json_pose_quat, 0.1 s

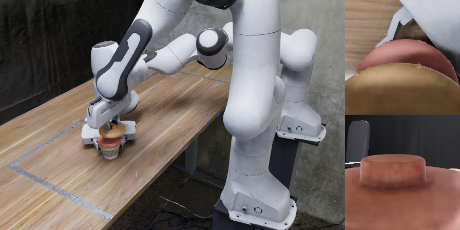R 507 269 36, -64 74 -21, 75 66 0, 65. L 477 280 142, 0 1 -100, 6 -100 -1, 21. Camera -216 1042 757, 44 -75 -50, -86 -51 0
{"right": {"position": [0.507, 0.269, 0.036], "rotation": [0.574, -0.322, -0.706, -0.261], "gripper": 0.065}, "left": {"position": [0.477, 0.280, 0.142], "rotation": [0.004, -1.000, -0.028, -0.002], "gripper": 0.021}}

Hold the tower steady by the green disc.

{"right": {"position": [0.507, 0.270, 0.036], "gripper": 0.061}, "left": {"position": [0.497, 0.279, 0.126], "rotation": [0.000, -1.000, -0.031, 0.000], "gripper": 0.016}}
